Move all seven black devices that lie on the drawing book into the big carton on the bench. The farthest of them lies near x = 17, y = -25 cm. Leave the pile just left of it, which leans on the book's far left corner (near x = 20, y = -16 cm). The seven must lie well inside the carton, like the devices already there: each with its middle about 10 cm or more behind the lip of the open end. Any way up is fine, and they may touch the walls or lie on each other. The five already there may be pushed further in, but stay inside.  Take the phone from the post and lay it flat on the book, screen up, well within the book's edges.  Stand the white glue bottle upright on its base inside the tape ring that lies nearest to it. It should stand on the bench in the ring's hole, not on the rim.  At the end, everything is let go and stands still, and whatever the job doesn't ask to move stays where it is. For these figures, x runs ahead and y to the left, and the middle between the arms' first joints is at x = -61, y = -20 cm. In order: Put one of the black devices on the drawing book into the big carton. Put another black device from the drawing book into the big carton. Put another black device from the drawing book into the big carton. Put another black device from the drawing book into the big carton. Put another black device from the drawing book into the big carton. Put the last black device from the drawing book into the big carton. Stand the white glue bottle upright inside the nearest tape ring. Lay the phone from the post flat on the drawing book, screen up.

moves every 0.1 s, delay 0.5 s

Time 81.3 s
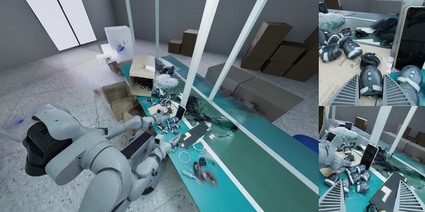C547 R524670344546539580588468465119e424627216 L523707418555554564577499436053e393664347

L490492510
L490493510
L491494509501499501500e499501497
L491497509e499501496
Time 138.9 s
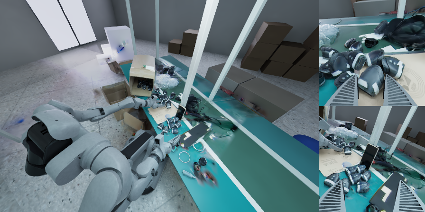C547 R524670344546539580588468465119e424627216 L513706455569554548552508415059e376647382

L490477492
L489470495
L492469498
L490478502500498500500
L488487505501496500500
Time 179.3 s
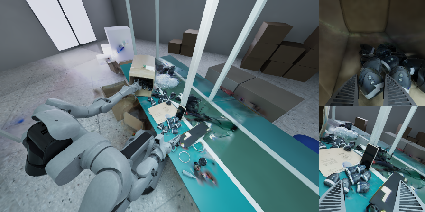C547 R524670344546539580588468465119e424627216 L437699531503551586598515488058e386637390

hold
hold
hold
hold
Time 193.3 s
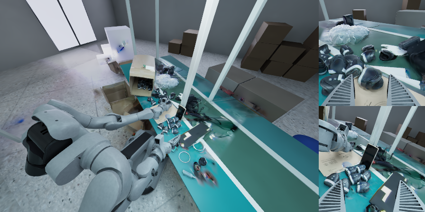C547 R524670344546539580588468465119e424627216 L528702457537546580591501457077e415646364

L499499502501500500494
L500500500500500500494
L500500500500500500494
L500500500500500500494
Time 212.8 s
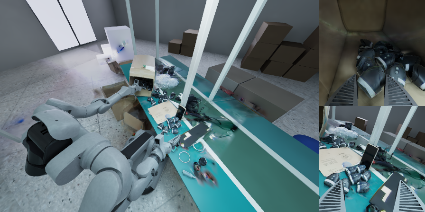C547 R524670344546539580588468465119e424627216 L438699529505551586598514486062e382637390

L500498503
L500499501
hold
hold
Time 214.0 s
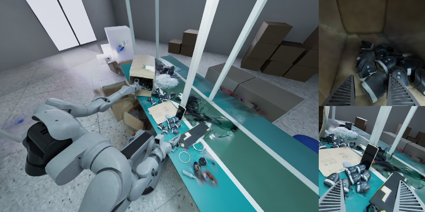C547 R524670344546539580588468465119e424627216 L438699531505551586598515486076e384634392

L500495489
L499497486
L499499485
L500498485
L500498485
L500498485
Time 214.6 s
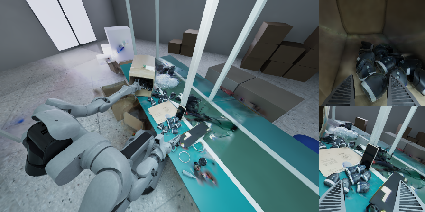C547 R524670344546539580588468465119e424627216 L439697530504550586598516486077e383635391

L499498485
L499500489
L500501489
L501500487499501499500
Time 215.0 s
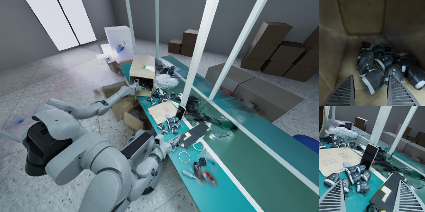C547 R524670344546539580588468465119e424627216 L439695525504550586598516486077e380640388

L502500485499502499500
L500500484
L500500484499502500500
L502500484
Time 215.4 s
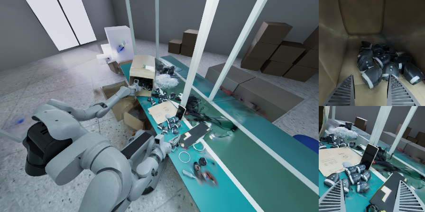C547 R524670344546539580588468465119e424627216 L439693520504550586598516486077e378644385

L501500485500502500500
L501500485
L500502489
L501502489499501499500
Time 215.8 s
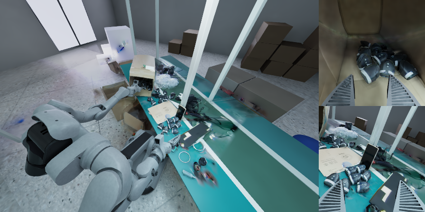C547 R524670344546539580588468465119e424627216 L440691515506550586598515484077e375647381

L502501486499502499500
L502501484499503500500
L502501484
L501501485499502500500
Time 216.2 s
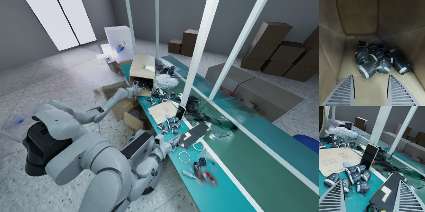C547 R524670344546539580588468465119e424627216 L441690509508550586597516482077e372650378

L503502484499503499500
L502501484500503499500
L502502484500503500500
L502503489
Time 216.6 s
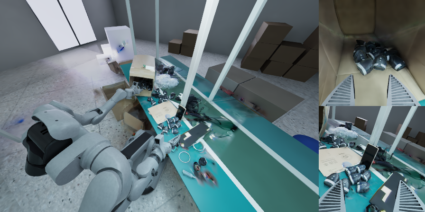C547 R524670344546539580588468465119e424627216 L442690504511550586597515479077e370652376

L501502489
L501500486499501499500
L502500483
L501500483500501498500e499510484
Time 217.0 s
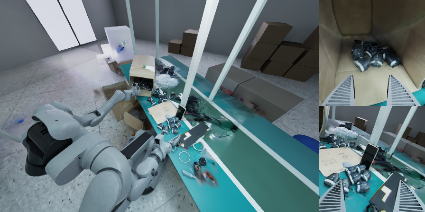C547 R524670344546539580588468465119e424627216 L443689498514550586596515476077e367654372

L502500483e499510483
L503502482
L501500484500501499500
L501499485
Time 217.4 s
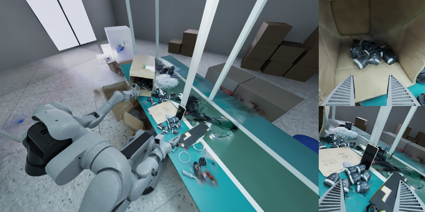C547 R524670344546539580588468465119e424627216 L443688494515550585595515474077e366656370

L500500489
L499500489501499498500
L499499486501498498500
L498498485501498498500e504510480
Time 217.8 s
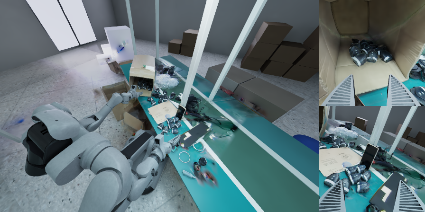C547 R524670344546539580588468465119e424627216 L444687487517549585595514473077e365659365

L499497485501499497500e504510479
L500499483500499497500
L499498484501498498500
L498497485501498498500
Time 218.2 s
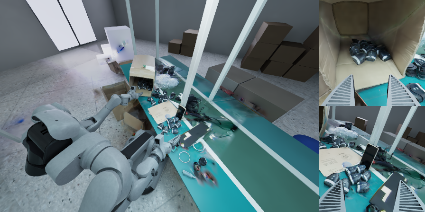C547 R524670344546539580588468465119e424627216 L444686483517548586596512474077e364661361

L499498485501498497500
L499498489e505506483
L499498490501498498500e508506482
L499499489501498497500
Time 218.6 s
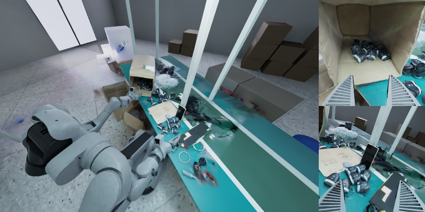C547 R524670344546539580588468465119e424627216 L443684477516546587597510477077e365664354

L499498489501498497500
L498498491501497498500
L498498492501497498500e508504484
L498498492e508504483
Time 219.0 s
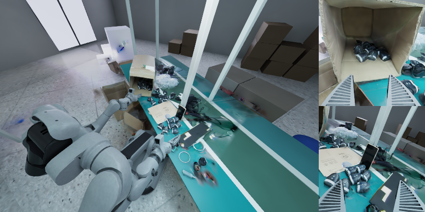C547 R524670344546539580588468465119e424627216 L442683472515544589598508480077e366666348

L500499492500499497500
L499499494
L498499495500498499500
L498498495501498499500
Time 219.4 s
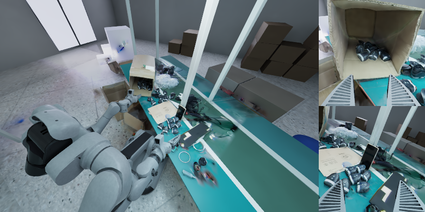C547 R524670344546539580588468465119e424627216 L441682469513542590598506483077e367667343

L500498496e506502488
L499499496e507502487
L500501494500499498500
L498500495
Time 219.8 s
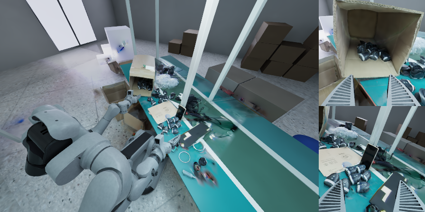C547 R524670344546539580588468465119e424627216 L441681466512541590599504485077e369668338

L499499495500499498500
L498498495501498498500
L499498495
L498499495501498499500
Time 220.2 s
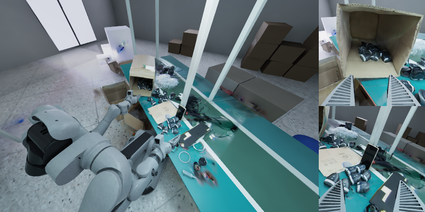C547 R524670344546539580588468465119e424627216 L441680465511540591599503487077e371669335

L498498496e506501489
L499499497e506501491
L501501498
hold
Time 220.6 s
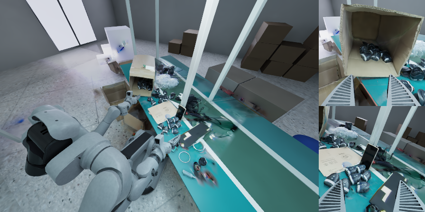C547 R524670344546539580588468465119e424627216 L440679463510539592599501489077e371669332

hold
hold
hold
hold
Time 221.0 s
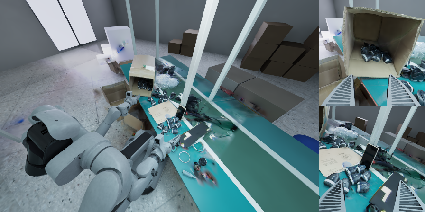C547 R524670344546539580588468465119e425628216 L440678462508538592600501491077e373669329

hold
R507502487496494500492
R515504475491488500492
R511501482493490500500
R511500484494490500492
R515503476492487500492
R512504482494490500500
R512503483493490500491
R516503476491487500491
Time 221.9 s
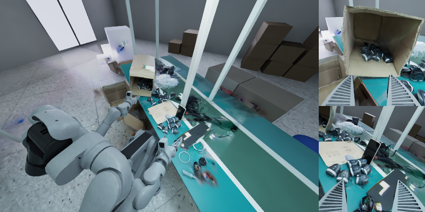C547 R528672338538546580591466477111e430631214 L440679462509538592600501490077e373669329

R513503482494490500500
R513502483494489500492
R516503475491486500492e551488482
R514502482493490499500e540484483
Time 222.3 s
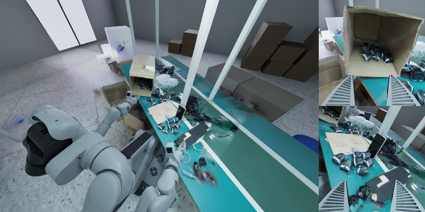C547 R532673329525554580593465494100e442637211 L440679462509538592600501490077e373669329

R511505481492489499492
R514506473490486500491
R513504480493490500500e536472486
R513503480493490500492e535466486
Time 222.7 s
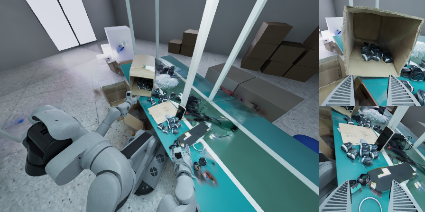C547 R538675319512563577593466514087e459639207 L440679462509538592600501490077e373669329

R514507470490486500492
R512505478492489500500
R513504480492489500491e532471498
R516505473491486500491e538465500
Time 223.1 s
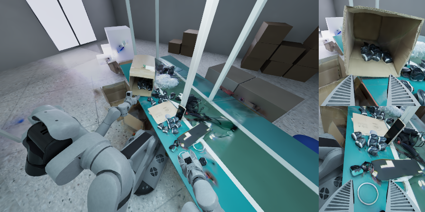C547 R544676311501571570589468532077e476632202 L440679462509538592600501490077e373669329

R511506478492489500500
R511508479492489500490
R514511474490486500490
R513508482493490500495e525479508
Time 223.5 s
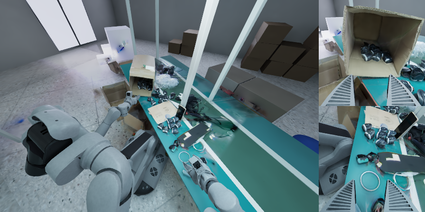C547 R550677301491578561583472548066e489623200 L440679462509538592600501490077e373669329

R507514485494490500495
R507519484494489500495
R505518486495491500500
R502517492496494500500
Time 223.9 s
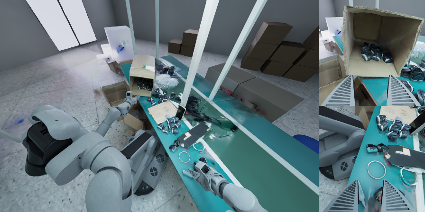C547 R555680292481585549573479565051e501614201 L440679462509538592600501490077e373669329

R500517495497496500500
R500515498498496500500
R501511499499497500500
R501508500
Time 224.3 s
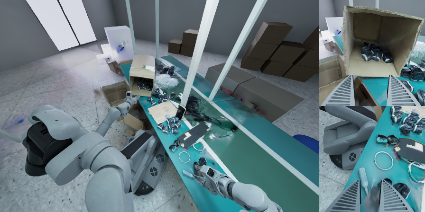C547 R559685286475589539563484576044e510607205 L440679462509538592600501490077e373669329

R501507501e501509503
R501507501500499500500e501509503
R502504502
R501505501
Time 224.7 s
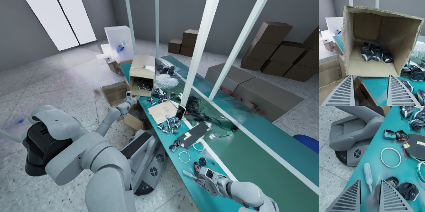C547 R559692284473590534559487580044e513607208 L439679462509538592600501490077e373669329

R500506501500498500500
R500504501
R501502501
hold
